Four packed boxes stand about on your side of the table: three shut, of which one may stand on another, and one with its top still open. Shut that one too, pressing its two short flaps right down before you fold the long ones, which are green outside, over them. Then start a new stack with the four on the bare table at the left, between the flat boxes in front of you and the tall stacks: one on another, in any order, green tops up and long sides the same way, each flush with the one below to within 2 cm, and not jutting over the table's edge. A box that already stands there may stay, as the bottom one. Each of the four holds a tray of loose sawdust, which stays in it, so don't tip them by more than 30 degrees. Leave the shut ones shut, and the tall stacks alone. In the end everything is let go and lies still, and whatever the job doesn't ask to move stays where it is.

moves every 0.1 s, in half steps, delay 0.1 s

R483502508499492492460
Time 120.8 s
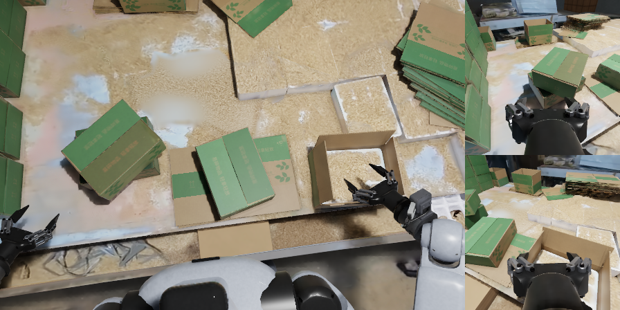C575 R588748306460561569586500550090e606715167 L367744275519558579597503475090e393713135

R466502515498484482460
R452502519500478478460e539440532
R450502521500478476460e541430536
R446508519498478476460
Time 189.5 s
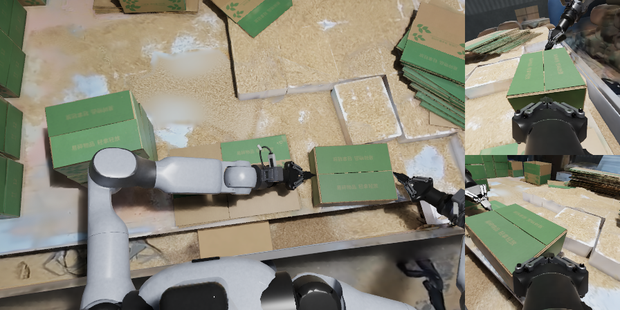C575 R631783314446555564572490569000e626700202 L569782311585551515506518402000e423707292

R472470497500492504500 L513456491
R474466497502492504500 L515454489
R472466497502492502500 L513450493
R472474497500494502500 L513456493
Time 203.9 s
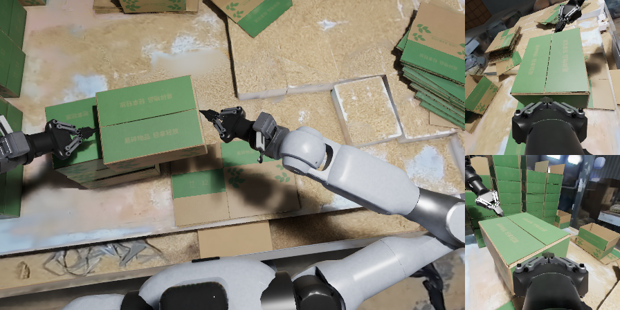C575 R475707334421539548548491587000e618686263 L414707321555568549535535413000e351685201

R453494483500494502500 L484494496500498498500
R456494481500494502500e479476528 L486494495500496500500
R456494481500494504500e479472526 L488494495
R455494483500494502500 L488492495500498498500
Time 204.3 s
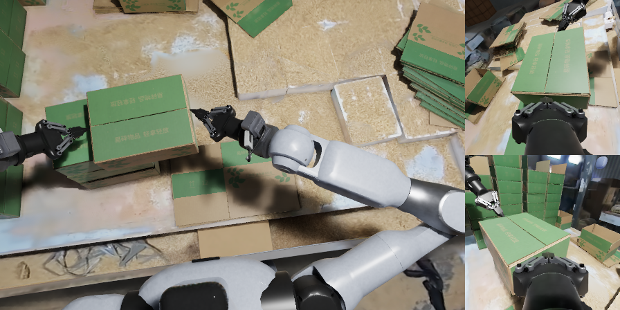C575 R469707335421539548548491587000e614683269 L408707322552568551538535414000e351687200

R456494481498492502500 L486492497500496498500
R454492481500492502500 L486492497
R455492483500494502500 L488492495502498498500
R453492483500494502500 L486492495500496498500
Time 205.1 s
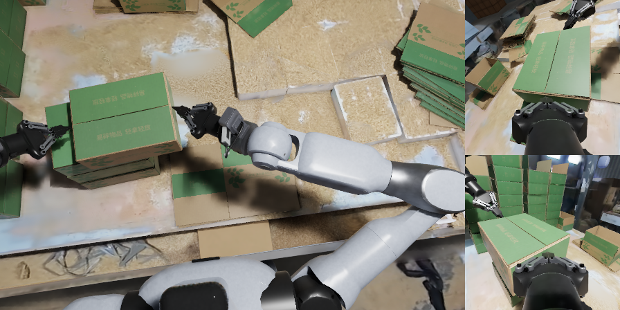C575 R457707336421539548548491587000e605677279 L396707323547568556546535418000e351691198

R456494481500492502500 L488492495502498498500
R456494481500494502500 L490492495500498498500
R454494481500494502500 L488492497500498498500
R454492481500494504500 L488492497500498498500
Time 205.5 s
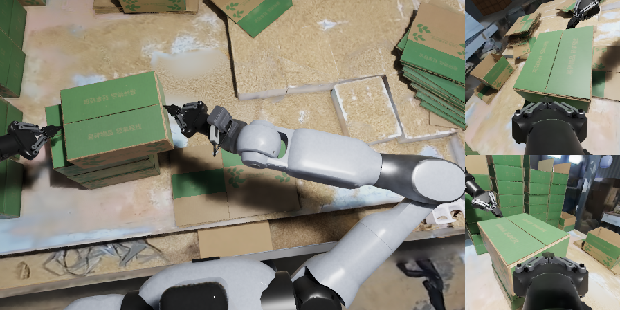C575 R452707337421539548548491587000e600675283 L391707323544568558550535421000e351693197

R454492481500494504500 L488492495500498498500
R456492481500492502500e470482519 L490494495500498498500
R456490481500492502500e470482519 L490494495500498498500
R456490481500494502500 L490494495500498498500
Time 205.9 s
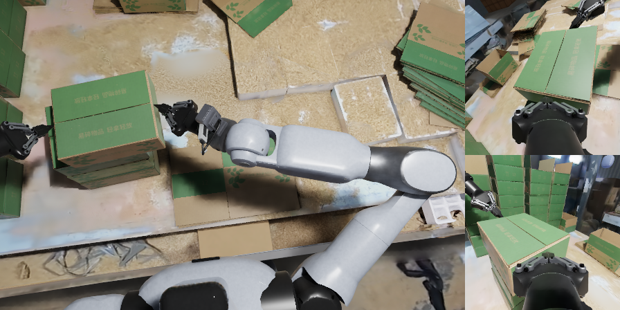C575 R446707338421539547548491587000e595673287 L385707323541568560554535423000e351695196

R456492481500494502500 L490492497500496498500
R454492481500494504500 L490492497500496498500
R453490483500494504500 L490492497500498498500
R454492481500494502500 L490494497500498498500
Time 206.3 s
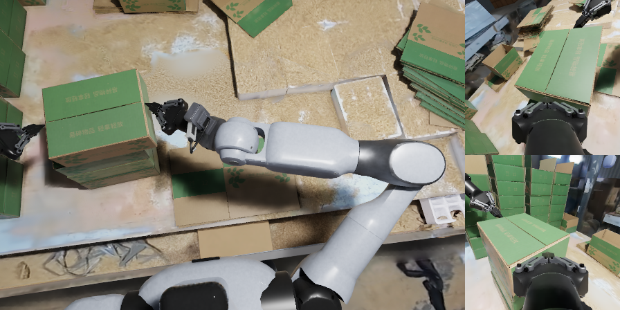C575 R440707338421539548548491587000e590671291 L379707324538568563558535427000e351696196

R454490481500494502500 L490494497500498498500
R456490479500492504500 L492494495500498498500
R458490482500492504500 L492494495
R460492482500494504500 L494494495500500498500
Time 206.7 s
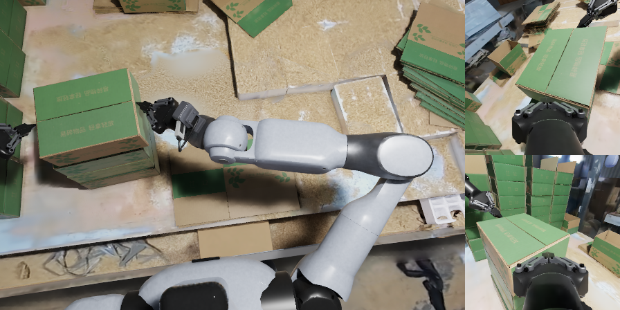C575 R434707339421539547548491587000e584670294 L373708324535568564562535429000e352697195

R462492480500494504500 L496496498500498498500
R466494480500494502500 L500496496
R474492479500494502500 L508494497
R476496479500494504500 L510498497502502498500
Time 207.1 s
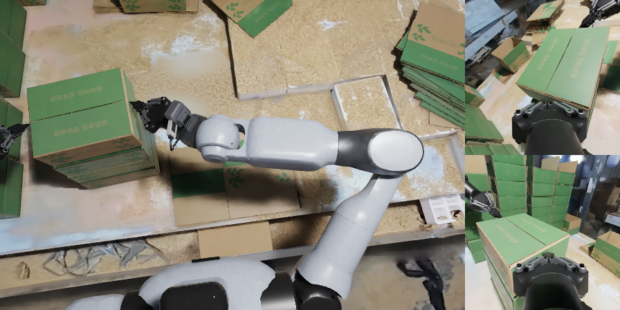C575 R430708339421539547548491587000e580670296 L369708324533568565564534431000e352698195

R476502479500494504500 L510504497
R476504479500494502500 L511506495
R478504482 L513506495
R482504482 L515506495
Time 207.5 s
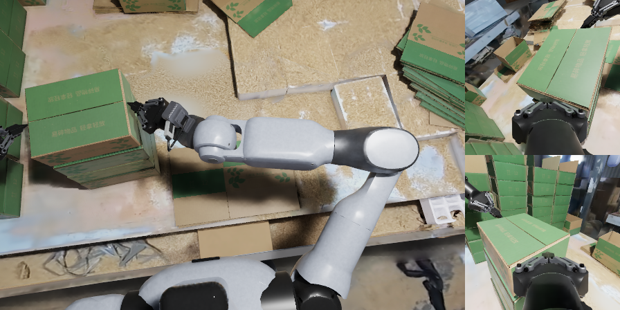C575 R428709339421539547548491587000e579671297 L367709325532567566565535433000e352699194

R486504480 L517506496
R488504481 L516506498
R488504481 L514508497
R488504481 L514508497
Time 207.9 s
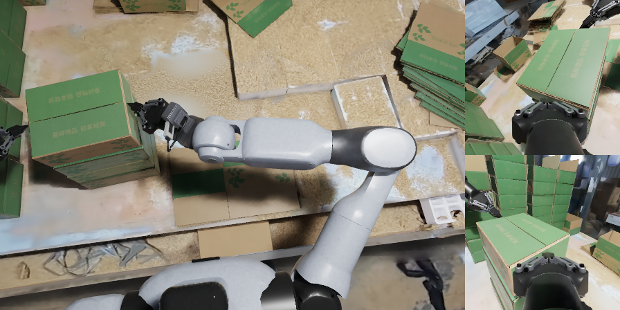C575 R428711340421539547548491588000e578671298 L367711325533568566565535432000e352700194

R490504481 L514506497
R490506483 L514506497
R490506483 L512506497500502500500
R492506483 L512506497
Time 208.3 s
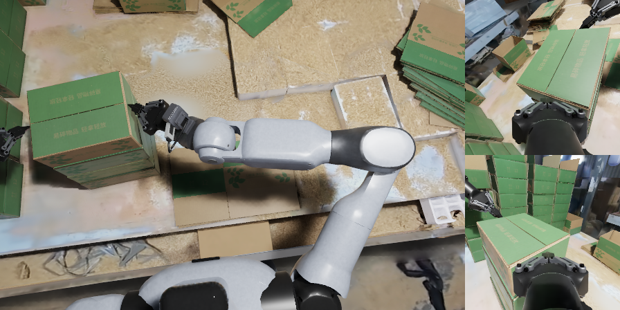C575 R428712340421539547547491588000e578672298 L367712325533567566565535432000e352701194

R492504483 L510508497e501494494
R492506483 L510512497e501494494
R492504483 L511512495
R492500483 L510508497
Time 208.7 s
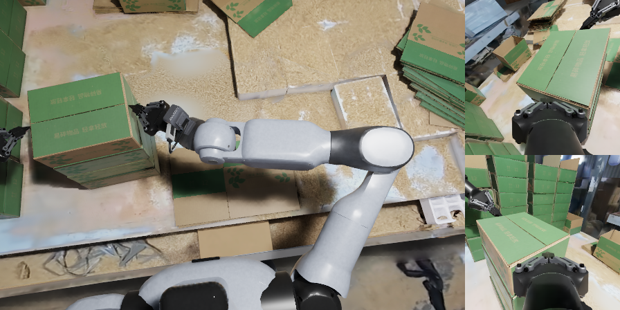C575 R428714340420539547547491588000e578673298 L367713325532567567565536433000e352701193

R492498483 L510504497
R492496483 L510504497
R492496483 L510504497
R492496483 L510504497
R492496483 L508504497
R492496483 L508504497
R492498483 L508504497
R492498483 L508504497
R492496483 L508504497
R492496483 L508504497
R492496483 L508504497
R492496483 L508504497
R499500490 L500504498
R506504497 L490504497
R512494499 L482496496
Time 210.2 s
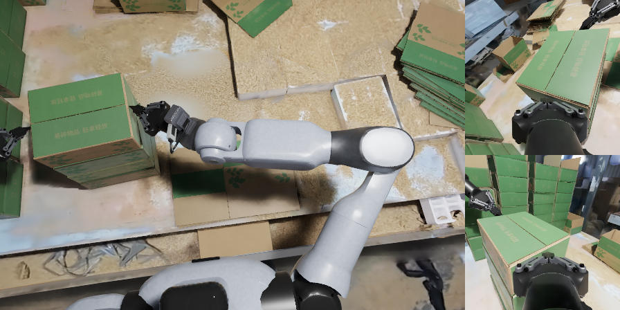C575 R428714339420538546546491588000e579673298 L367713324533567566564535432000e352701193

R520486500 L474486497
R518486502 L478484498
R510480499 L486476499
R506476497 L490470499
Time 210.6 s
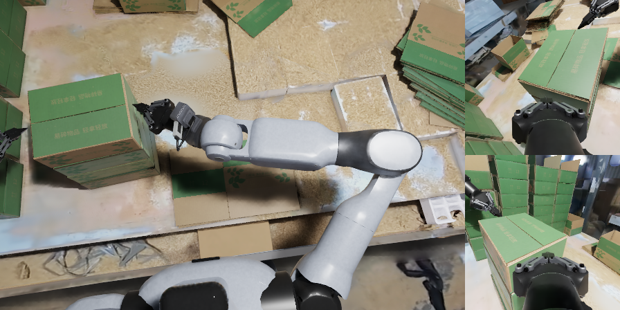C575 R431712340419538545545492589000e582673296 L364712323534568565564534431000e352700193

R504468496 L490464501
R504468496 L490466501
R506468499 L490466499
R506478499 L492474499
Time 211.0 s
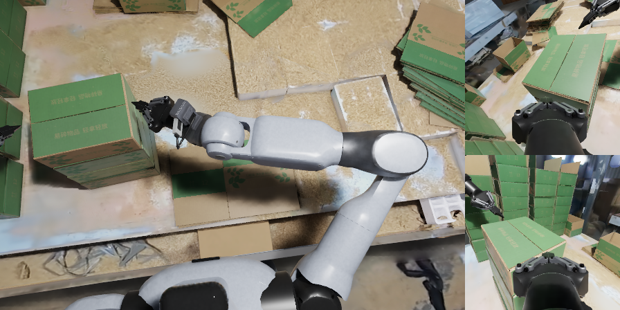C575 R432707339419538545545492589000e583671295 L363707323534568565563534431000e352697195

R504478498500500500540 L494474497500498500540
R503474494500500500540 L496472496500498500540
R503466492502500502540 L496466496502498500540
R503468492500500500540 L497466494502500500540
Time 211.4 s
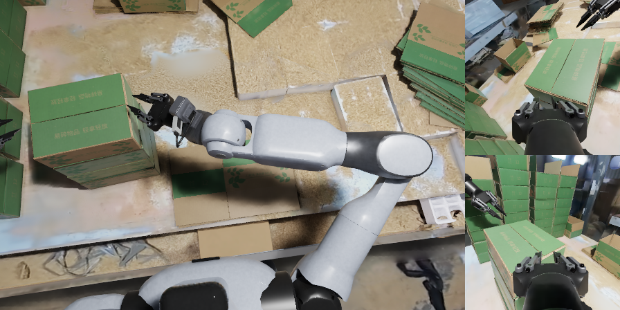C575 R432701338419538545545492589040e584668294 L363701322534568565564534431041e351696196

R503472492500500500540 L495468493502500502540
R501470492502500500536 L495468493502498502536
R503472492500500500521 L497466494500498500520
R503468490500500500509 L497466494500498500508
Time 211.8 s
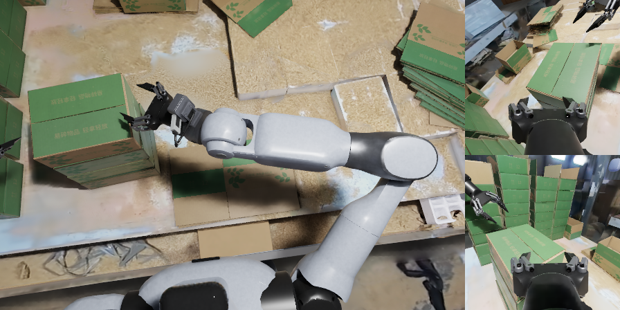C575 R432697337419538544545492589084e584666293 L363696320534568565563534431085e351694196

R503470492e503472486 L497466494
R503470492e502470484 L497466494
R503474494 L496470496
R502488498 L496482498
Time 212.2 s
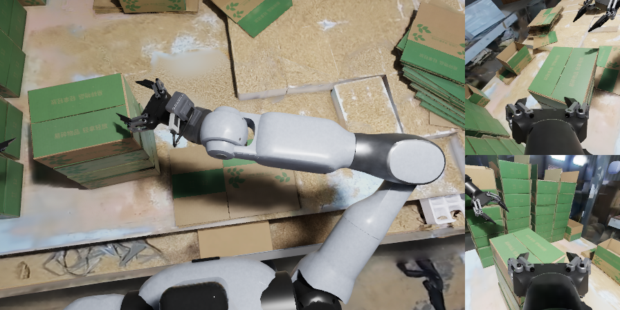C575 R433691335419538545545492589089e584662291 L364691319534568565563534431089e351692197

R502496500 L496492500
L496496502
L496496502
L496496500
L498496500
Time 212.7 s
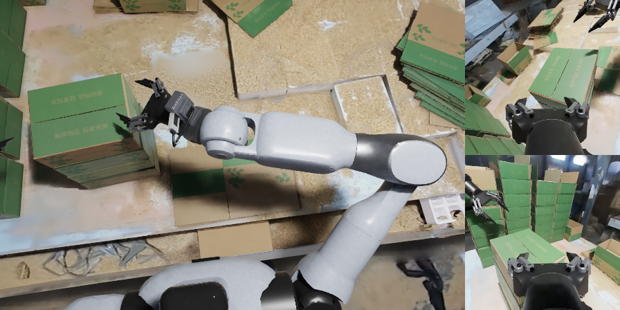C575 R433690335419538545545492589089e584661290 L363690318534568565564534431089e351692198

hold
hold
hold
hold
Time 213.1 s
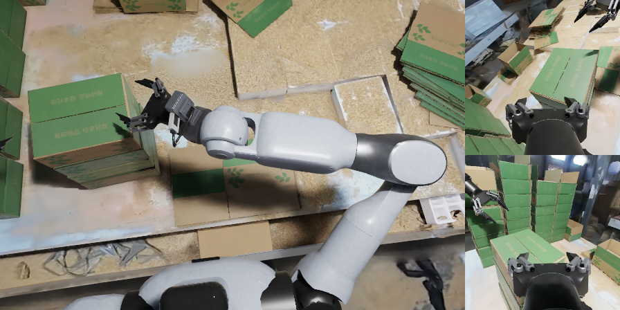C575 R433690335419538545545492589089e584661290 L363689318534568565564534431089e351692198

hold
hold
hold
hold
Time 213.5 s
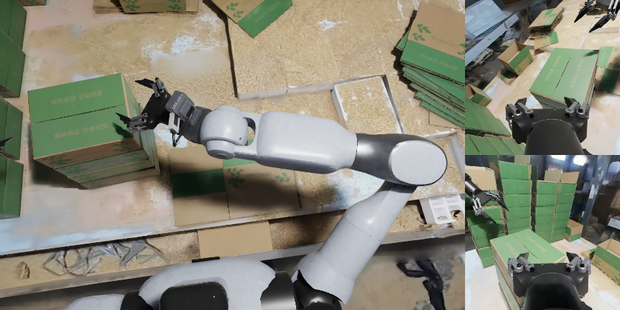C575 R433690335419538545545492589089e584661290 L363689318534568565564534431089e351692198

hold
hold
hold
hold
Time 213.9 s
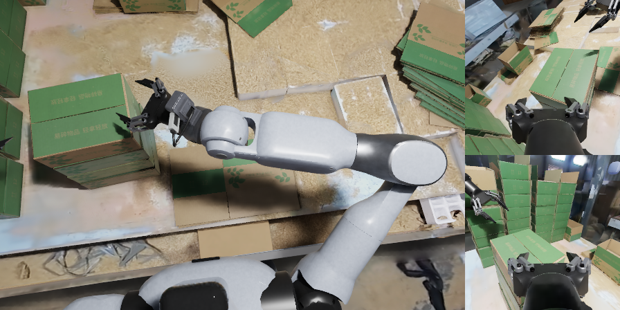C575 R433690335419538545545492589089e584661290 L363689318534568565564534431089e351692198

done
